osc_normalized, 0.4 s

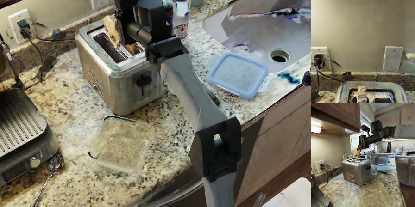R 566 -87 302, 98 -1 -19, -1 -100 1, 12. Camera -186 355 1025, 51 -38 -77, -60 -80 0

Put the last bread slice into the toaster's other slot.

[0.173, -0.004, -0.257, 0.002, 0.075, 0.003, 0.74]
